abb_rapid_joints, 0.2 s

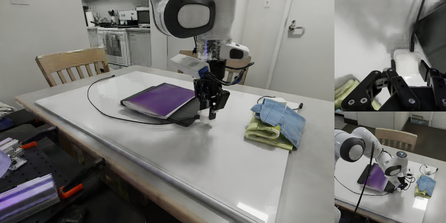R joints -8 31 -16 -123 20 153 -13, 513 -244 47, 2 0 -100, 47 89 1, 45. Camera 43 -451 312, 70 55 -46, 61 -79 -1
MoveAbsJ [-7.7,31.1,-16.4,-123.0,20.2,152.8,-13.3], vmax, fine, tool0;
g_MoveTo 45.2;

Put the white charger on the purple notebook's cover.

MoveAbsJ [-4.5,24.2,-20.3,-125.3,16.0,147.3,-10.3], vmax, fine, tool0;
g_MoveTo 5.5;
